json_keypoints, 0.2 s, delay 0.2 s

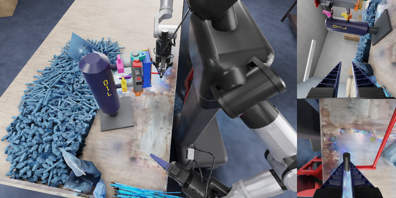R 160 -233 64, 1 24 -97, 99 -15 -3, 18. L 253 310 216, 77 -63 12, -1 -19 -98, 33. Camera 278 469 887, -3 -53 -85, -100 5 0
{"right": {"points": [159.2, -260.8, 181.1, 141.5, -229.8, 65.0, 178.9, -235.4, 63.9]}, "left": {"points": [160.3, 385.1, 202.5, 252.4, 304.6, 190.6, 252.9, 314.7, 242.2]}}

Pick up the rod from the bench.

{"right": {"points": [163.3, -260.7, 168.0, 147.4, -264.0, 48.6, 167.4, -265.1, 47.7]}, "left": {"points": [160.3, 385.0, 202.4, 252.4, 304.6, 190.6, 252.9, 314.8, 242.3]}}
